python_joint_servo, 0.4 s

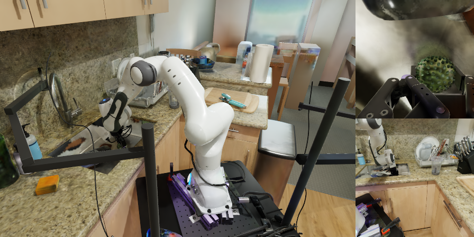R joints 37 47 1 -102 -19 146 119, 506 366 16, 7 -16 -98, 91 41 0, 60. Camera -659 302 845, 85 -22 -49, -25 -97 1
arm.servo_j([0.645, 0.826, 0.019, -1.787, -0.337, 2.552, 2.077])
arm.gripper.move(0.060)

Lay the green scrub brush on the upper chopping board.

arm.servo_j([0.646, 0.710, 0.029, -1.841, -0.315, 2.490, 2.061])
arm.gripper.move(0.021)
